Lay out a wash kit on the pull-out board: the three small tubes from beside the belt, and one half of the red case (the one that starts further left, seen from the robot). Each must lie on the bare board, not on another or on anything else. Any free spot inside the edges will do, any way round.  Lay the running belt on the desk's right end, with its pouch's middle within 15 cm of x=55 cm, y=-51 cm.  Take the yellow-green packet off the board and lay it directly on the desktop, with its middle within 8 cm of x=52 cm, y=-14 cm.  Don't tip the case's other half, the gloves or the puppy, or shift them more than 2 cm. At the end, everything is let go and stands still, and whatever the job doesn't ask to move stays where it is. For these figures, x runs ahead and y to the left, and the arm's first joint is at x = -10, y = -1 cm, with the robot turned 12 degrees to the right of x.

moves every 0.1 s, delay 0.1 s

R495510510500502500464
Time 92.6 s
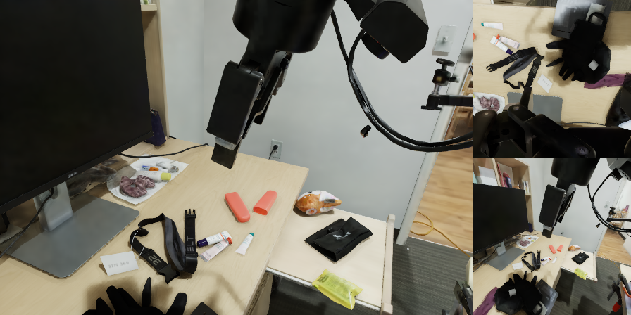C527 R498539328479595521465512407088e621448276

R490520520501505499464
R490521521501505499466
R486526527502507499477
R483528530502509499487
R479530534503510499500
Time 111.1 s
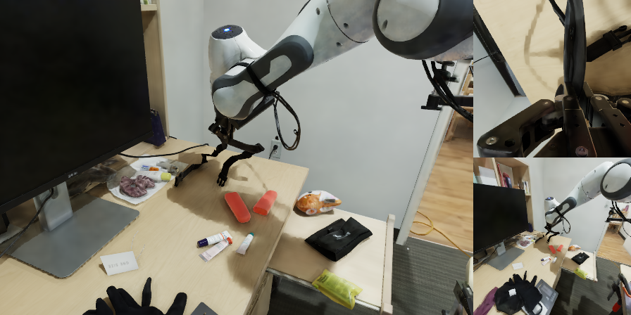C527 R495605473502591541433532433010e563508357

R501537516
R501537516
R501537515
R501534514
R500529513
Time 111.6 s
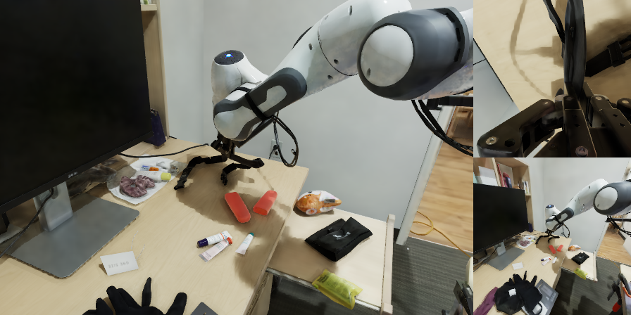C527 R496617475502591541433532433010e562519359

R499521512
R499517510
R499514508
R500512506
R500511505
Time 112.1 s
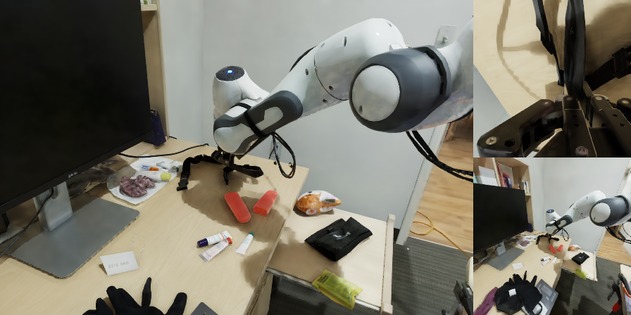C527 R496626478501591542433532433010e562531360

R500510504
R500510503
R500510502
R500509501
R501508499498499499532
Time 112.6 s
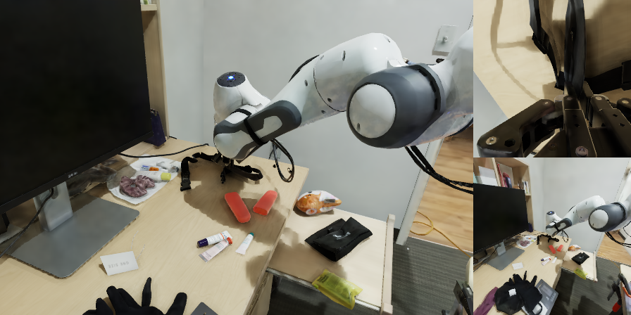C527 R495628479500590543433532433010e562536359

R502508498498499499532
R502506497498499498532
R502504498498500499522
R501502499498500499513
R502500499
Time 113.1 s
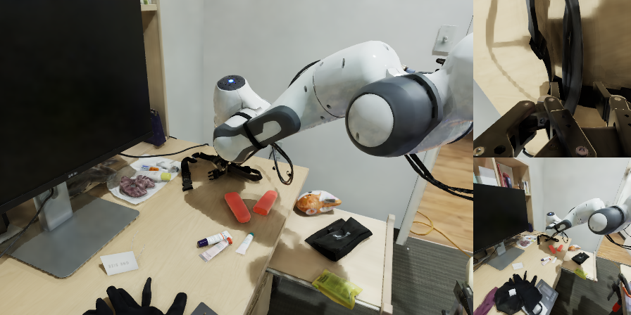C527 R495630479500591542433532433042e562538359

hold
hold
hold
hold
hold
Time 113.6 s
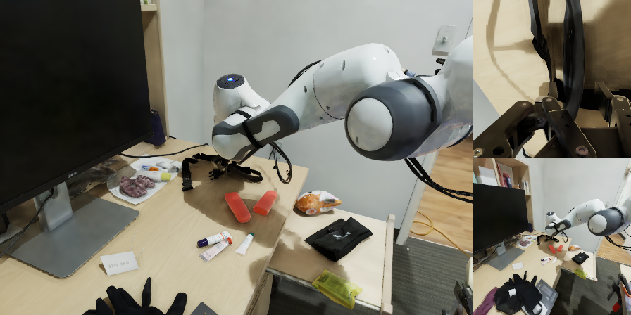C527 R496630479501591541434531432042e562539359

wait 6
R500487500
R500474499
R502457489497503501522
R504445477494506501522
R508451461491511502520
R512463448488514502510
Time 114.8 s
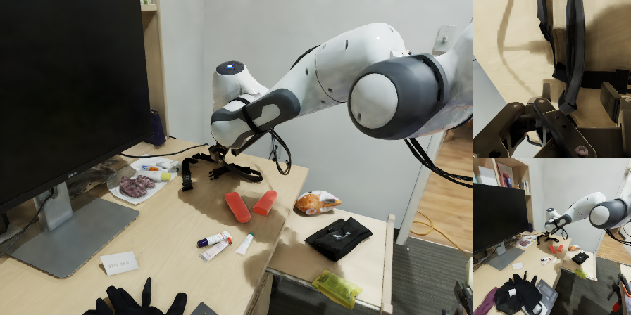C527 R494620478500592540432529433058e562530359

R516477445487514501500
R519489441486515501500
R521494439486517502500
R520496448488515501500
R520496447488516501500
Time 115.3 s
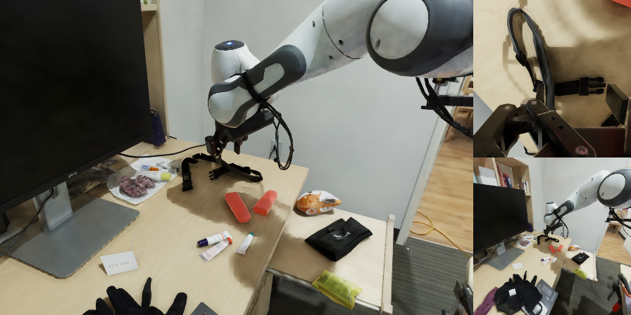C527 R495614463501597526422517440064e563510358

R520495445487517502500
R518495451489515501500
R518497453490514501500
R518499456491513501500
R517501459492513500500
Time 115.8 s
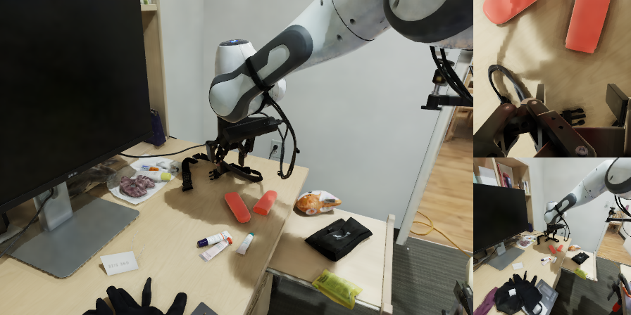C527 R497616447500599511413506451064e565500356

R517501464493512500500
R515498472495509500500
R514499477496508500500
R514500481497508499500
R513501484498507499500
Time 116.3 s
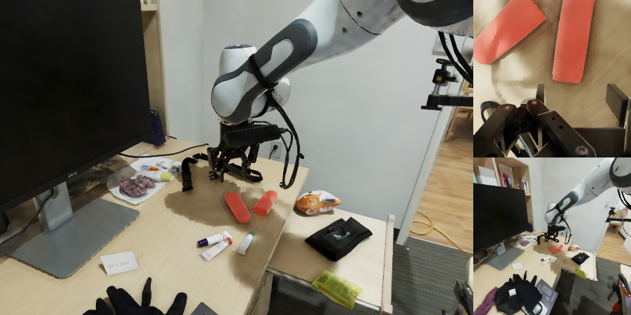C527 R499618440500600504410502457064e566497356

R512502485498507499500
R511502486498507500500
R510502487498507500500
R510502488499506500500
R509500491500506500500
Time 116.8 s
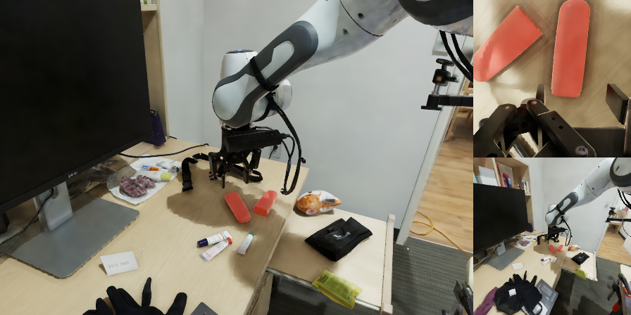C527 R500621437500600501408500460064e567497356

R508498493500505500500
R507496495501505500500
R507496495501505500500
R508496495501505500500
R508496496501504500500
R508496495501503500500
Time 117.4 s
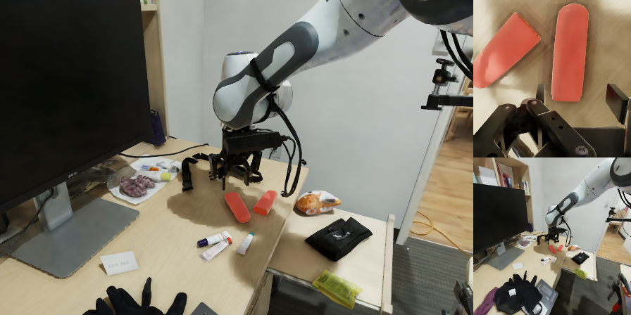C527 R500621436500600500407500462064e567496356

R506497495
R504499496
R502500497
hold
hold
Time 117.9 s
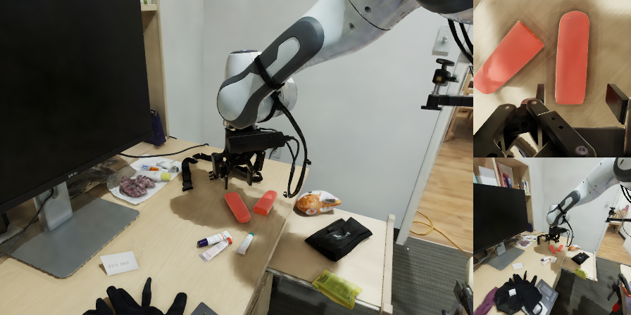C527 R502620434500600501406500465064e568494355

R500501502
R500501503
R500501503
R500501503
R500501503
R500501502
R499501502
R499501502
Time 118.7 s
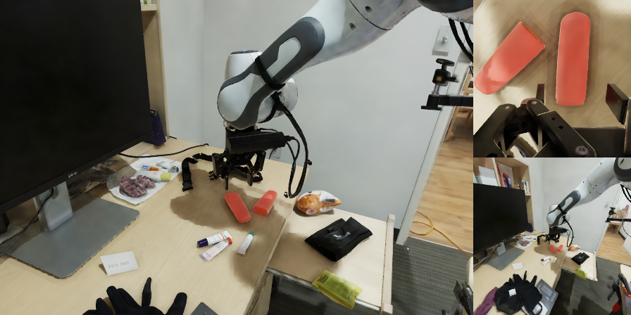C527 R502620434500600501407500465064e568494355

R499501502
R499501502
R499501502
R499501501
R499501501
R499505501
R499508502
R499509502
R499511502
R498511503
R498510503
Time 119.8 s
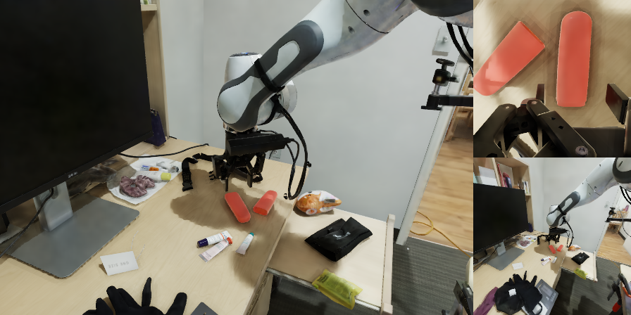C527 R502622434500600501407500464064e568495355

R498510503500501500500
R498511504
R499510503
R499511503
R499511503
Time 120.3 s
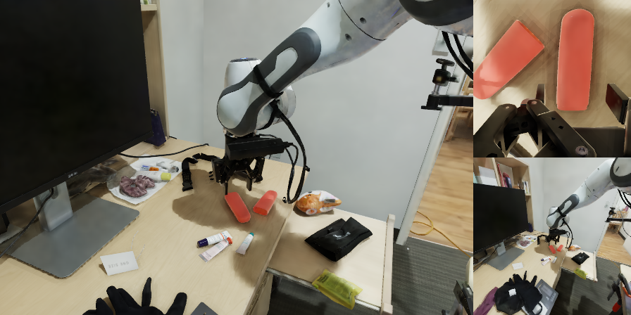C527 R502625435500600500406500465064e567497356

R499510504
R499511504
R499511503
R499510503
R499511503
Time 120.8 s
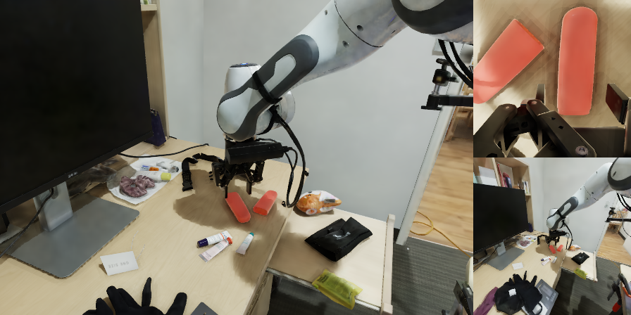C527 R502628435500600500406500465064e567500357

R499511503
R499510503
R499511502
R499511502
R499510502
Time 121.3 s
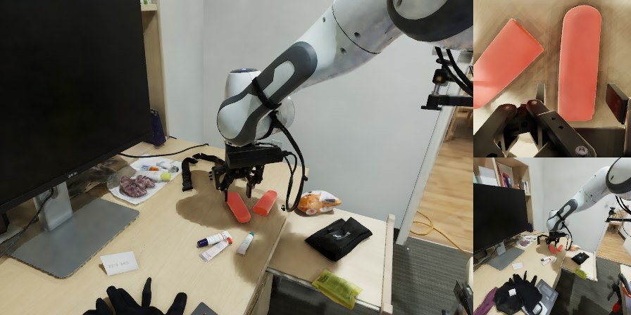C527 R502631435499600500406499465064e567502358

R499511502
R499511503
R499511503
R498511503
R498510502
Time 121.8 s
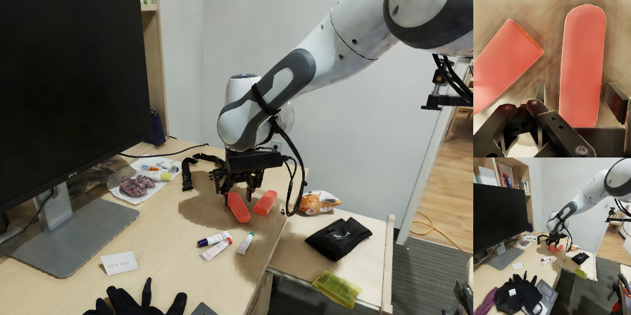C527 R502634435499600500406499466064e566504358

R498510502
R498511502
R498511502
R499511502
R500500500500500500500
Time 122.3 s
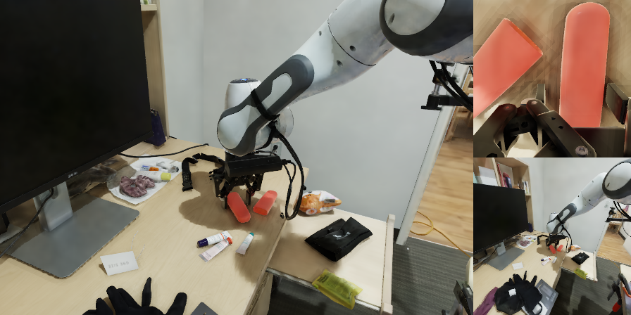C527 R502636435499600500406499466064e566506359

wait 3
R500498500
R500496500
R500496500500500500460
R500496499500500500460
R500496499500500500460
R501495497499500500460
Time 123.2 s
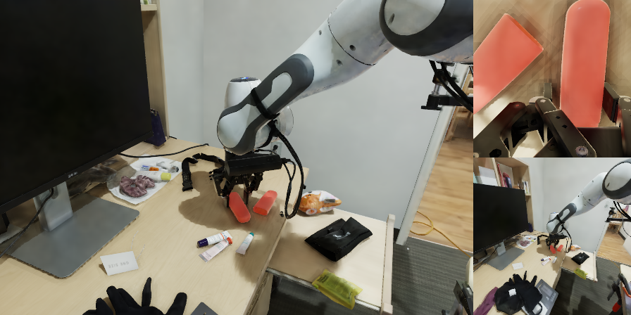C527 R502635436499600500406499466041e566506359

R501497495499500500460
R502497495499500500460
R502497495499500500460
R501497495499500500460
R502497495
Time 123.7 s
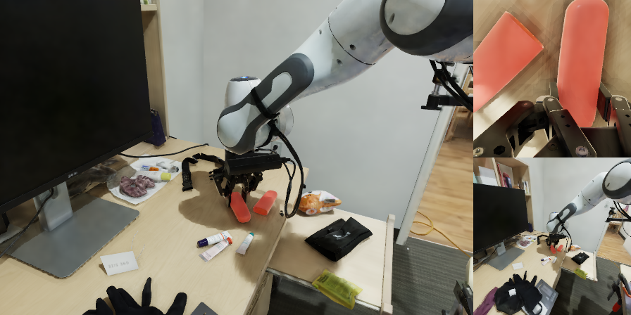C527 R502635436499600500406499466040e566505359

R501497495
R501497495
R502497495
R501490495
R501482496
R501470497
R501460497
R502459496
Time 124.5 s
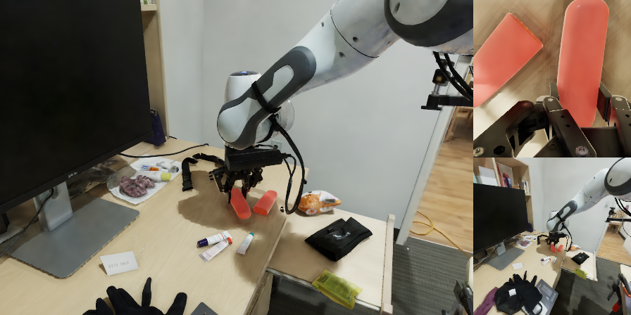C527 R502631436498600501406499465040e567502358

R503461495
R503474494
R503487494
R503496494
R502501495
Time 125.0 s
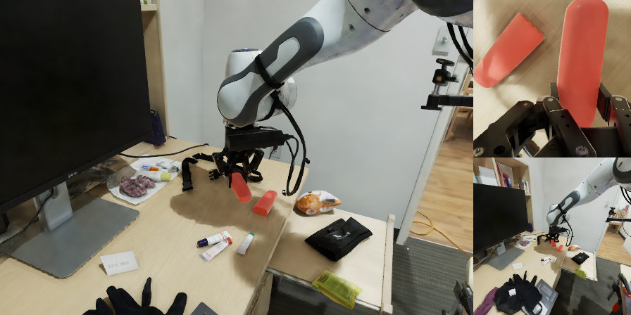C527 R502619436499600501406499466040e568495355

R501501496
R500500498
hold
hold
hold
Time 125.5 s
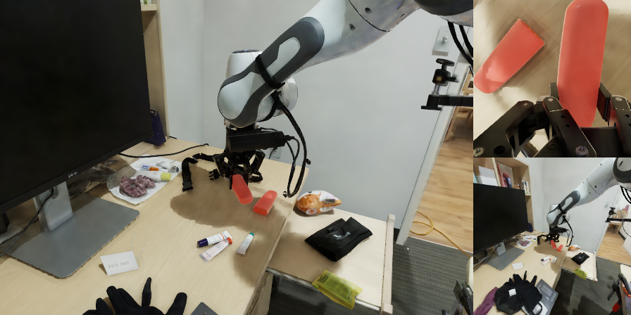C527 R502620435499600500406499466040e568494355

hold
hold
hold
hold
hold
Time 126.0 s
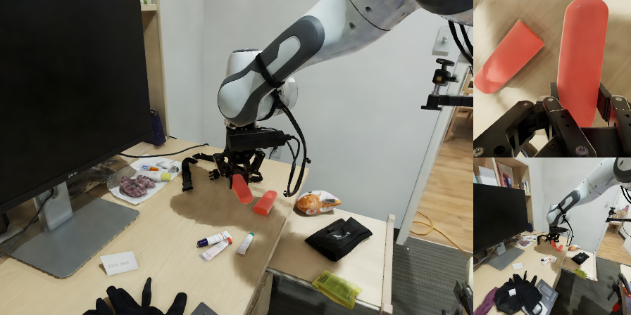C527 R502620435499600500406499466040e569494355

hold
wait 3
R513501495500502500490
R525501491500503500490
R539501485500506500490
R547499482501507500490
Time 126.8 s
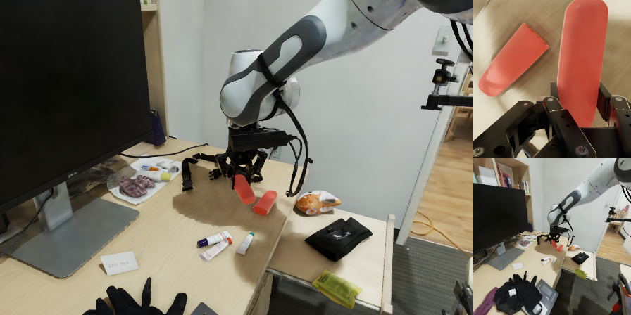C527 R505620435499600498406499467040e570493355

R547496480502507500490
R549494478502508500490
R549494476502509500490
R551494474503510499490
R541494478503509499490
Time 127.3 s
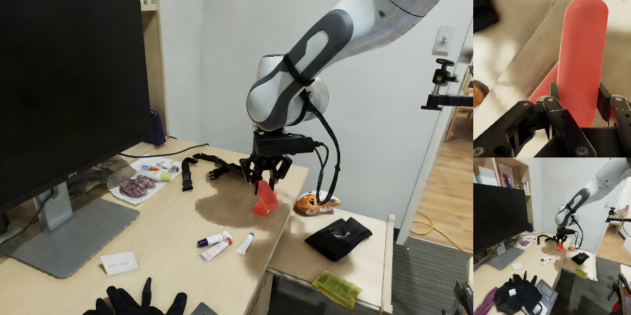C527 R521621430499600497403498474040e576485354

R541494478503510500490
R542493477503511500490
R547494477503512500490
R540493480503510500490
R540493480503511500490
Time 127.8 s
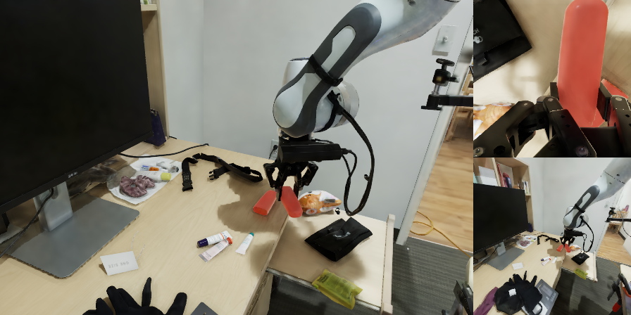C527 R536621424500600498401499483040e581477351

R541493479503512500490
R545493478503513500490
R538494481503511500490
R539493481503511500490
R540493480503511500490
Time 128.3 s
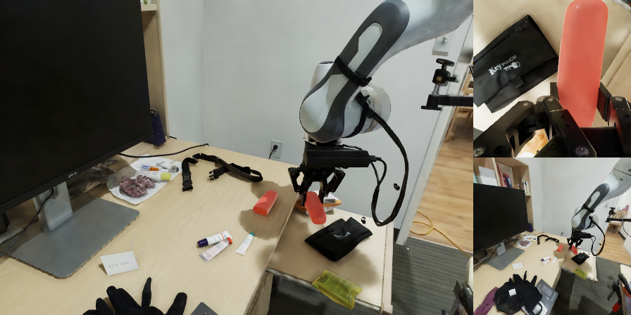C527 R552621418500600498400500495040e586471347

R544493479503512500490
R537493482503510500490
R538493481503510500490
R539493481503511500490
R544494479503512500490
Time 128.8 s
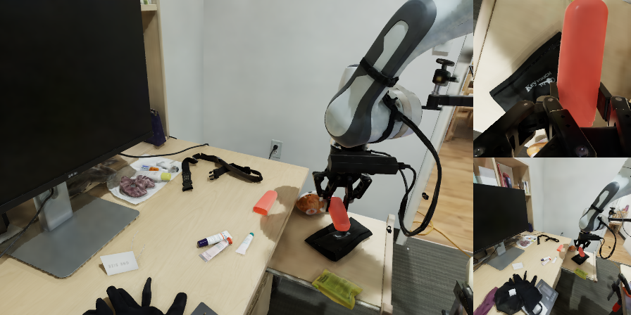C527 R565621413501600498400501504040e590468345

R537494483503510500490
R536501483503509500490
R535508483504509501490
R537515483504510501490
R530513486503507500490
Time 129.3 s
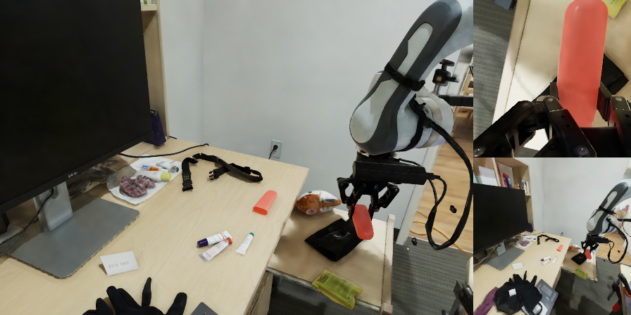C527 R579623408501600498401501515040e594466343

R521523491503506500490
R513534495503506500490
R509544497503506500490
R506548499502505500490
R504546502502504500490
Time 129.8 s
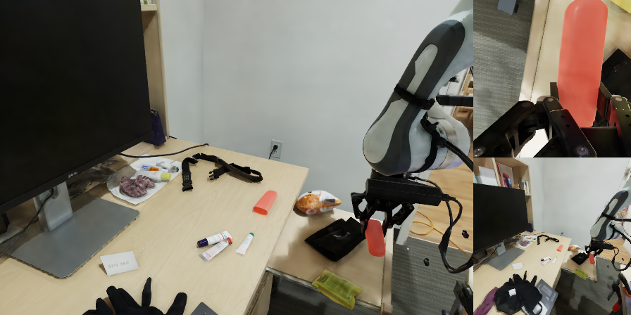C527 R586632403500600498402501521040e595470348

R502539506503503500490
R501530508503503500490
R501524508503502500490
R501519508503502500490
R501517508503502500490
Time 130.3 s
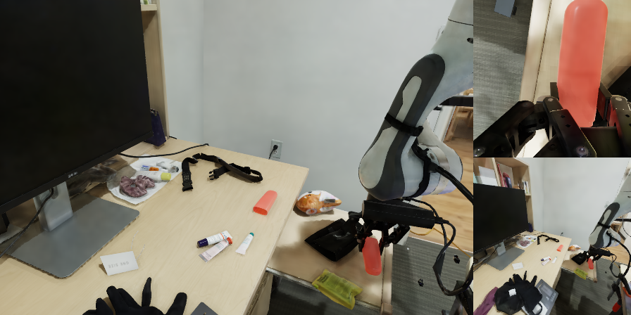C527 R587644403500600498403501523040e594479356

R501515507503502499490
R502513506503502499490
R502512505503502499490
R501511505503502499490
R501509505503502500490
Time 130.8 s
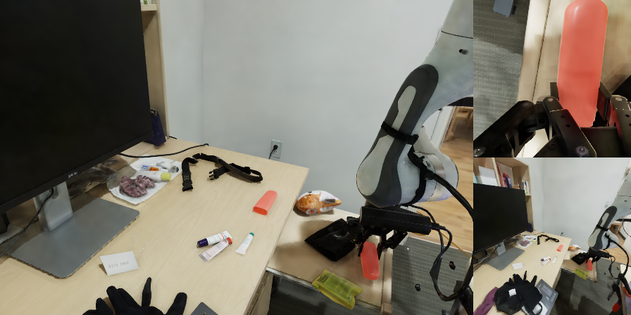C527 R587648403500600498403501523040e594482358

R501508505503502500490
R501507505503502499490
R501506505503502499490
R501505505503502499490
R501505505503502499490
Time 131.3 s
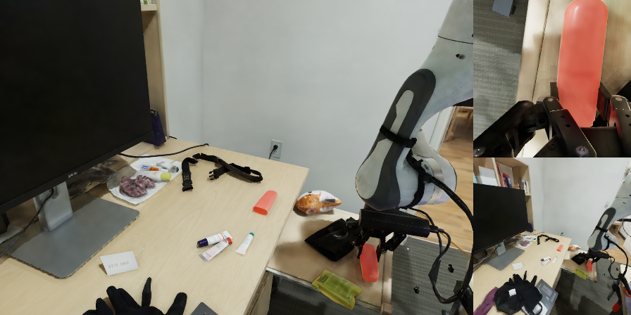C527 R587650403500600498403501523040e594484359

R501504504503502499514
R501504504503502499511
R501503503503502500511
R500502502502501500506
hold
